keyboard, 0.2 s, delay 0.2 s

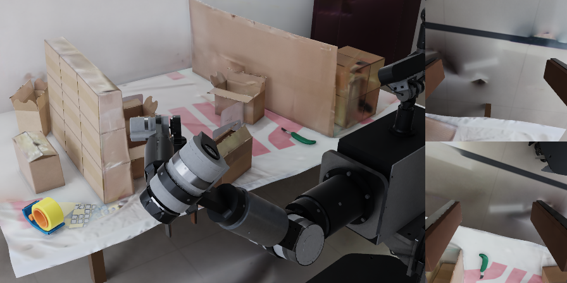R 697 814 1696, 0 100 0, -65 0 -76, 53. L -81 897 1097, 1 100 0, -76 0 -65, 74. Base. Head 0 30. Camera 1191, 0 51 86, 100 0 0

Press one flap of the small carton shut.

R> x1 B 10 0 0.6
